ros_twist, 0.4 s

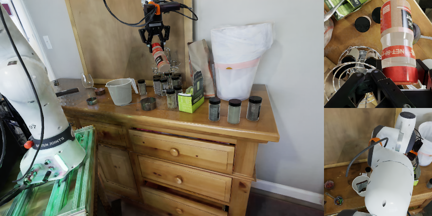R 461 180 273, -2 3 -100, -100 -8 1, 52. Camera 238 -591 373, 24 86 -44, 94 -32 -11

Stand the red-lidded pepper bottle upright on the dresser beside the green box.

twist: {linear: {x: 0.089, y: -0.106, z: 0.039}, angular: {x: 0.28, y: 0.01, z: -0.24}}
gripper: {position: 0.012}
